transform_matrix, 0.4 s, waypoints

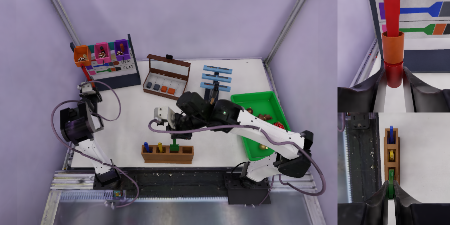R 121 33 290, 1 71 -71, 100 -2 0, 7. L 462 455 130, 98 18 3, 18 -98 -1, 25. Camera -157 29 973, 48 2 -88, 0 -100 -3
right matrix: 0.016 1.000 0.014 0.121 0.706 -0.021 0.708 0.033 0.709 -0.002 -0.706 0.290; gripper: 0.007
left matrix: -0.029 0.181 0.983 0.462 -0.019 -0.983 0.180 0.455 0.999 -0.013 0.032 0.130; gripper: 0.025

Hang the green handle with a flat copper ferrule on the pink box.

right matrix: 0.015 1.000 0.014 0.122 0.705 -0.020 0.709 0.033 0.709 -0.001 -0.705 0.290; gripper: 0.000
left matrix: -0.041 0.180 0.983 0.463 -0.009 -0.984 0.180 0.452 0.999 -0.001 0.041 0.132; gripper: 0.000
